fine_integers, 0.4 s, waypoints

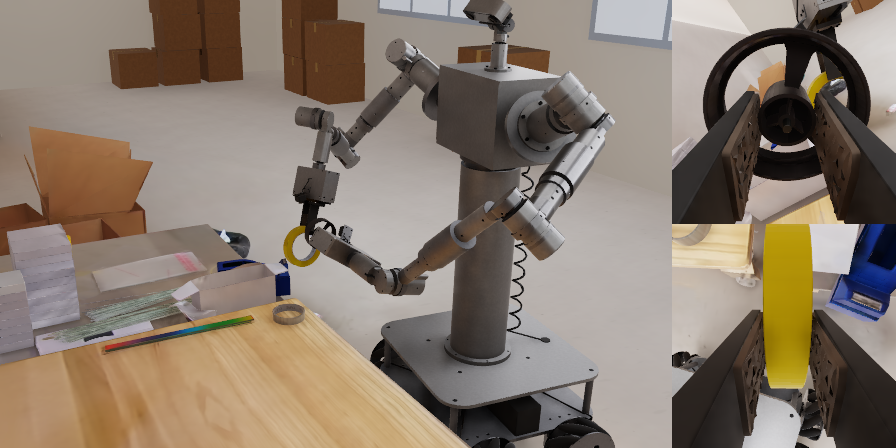R 410 -177 213, 28 21 -94, 24 -96 -14, 20. L 444 52 273, 11 -99 0, -82 -9 -57, 25. Camera 980 1615 908, -32 -88 -34, -94 34 0
41000,-17677,21293,-29075,-3258,-4613,1970,44362,5249,27265,9641,-16240,17123,2511

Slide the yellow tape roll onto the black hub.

42787,-15039,25497,-29665,-1630,-9045,768,44370,5243,27283,9640,-16238,17125,1408
